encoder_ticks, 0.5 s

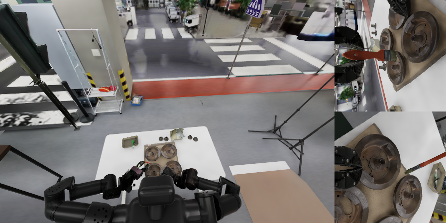R joints -24 -55 63 -133 -57 40 -26, 314 -18 66, 45 54 -71, 77 -64 0, 0. L joints -93 80 -126 -150 -103 -9 -41, 366 105 214, 70 -44 -56, 54 84 1, 22. Camera -67 -39 1278, 69 -4 -73, -5 -100 0
1778,1425,2768,534,1401,2501,1755,0,987,2957,612,345,878,1940,1578,22

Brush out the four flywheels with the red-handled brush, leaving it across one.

1778,1425,2768,534,1401,2501,1755,0,1120,2931,681,342,843,1950,1544,0
